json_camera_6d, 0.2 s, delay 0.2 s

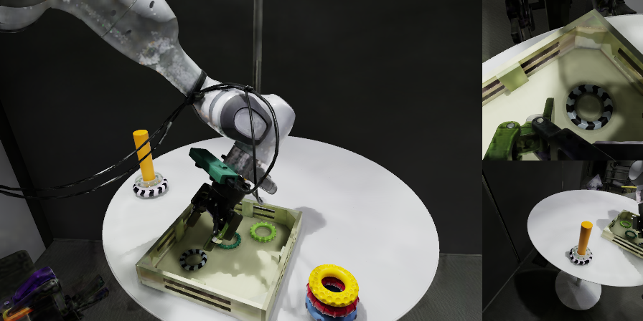R -97 170 692, -54 84 6, -53 -40 75, 88. Camera 548, 0 -88 -48
{"arm": {"position": [-0.097, 0.170, 0.692], "rotation": [-0.654, -0.377, -0.656, -0.527, -0.395, 0.752], "gripper": 0.088}}

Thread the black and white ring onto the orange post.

{"arm": {"position": [-0.102, 0.173, 0.690], "rotation": [-0.666, -0.385, -0.639, -0.493, -0.416, 0.764], "gripper": 0.088}}
